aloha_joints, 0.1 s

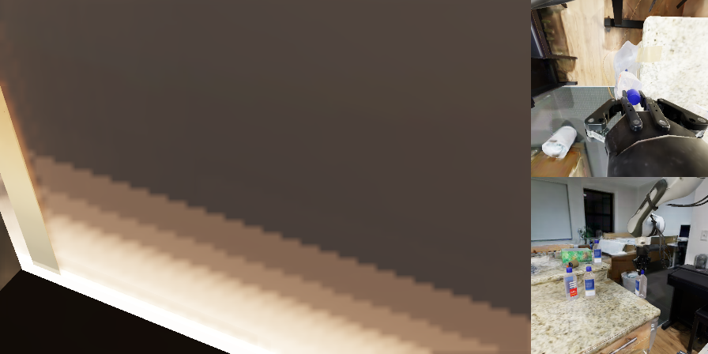R joints 1 8 -13 -126 2 133 -12, 527 -118 127, -2 -1 -100, 0 100 -1, 31. Camera 129 945 849, 31 -68 -66, -91 -41 0
[0.012, 0.137, -0.233, -2.206, 0.035, 2.323, -0.217, 0.35]

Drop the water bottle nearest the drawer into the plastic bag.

[0.016, 0.149, -0.226, -2.222, 0.056, 2.365, -0.224, 0.08]
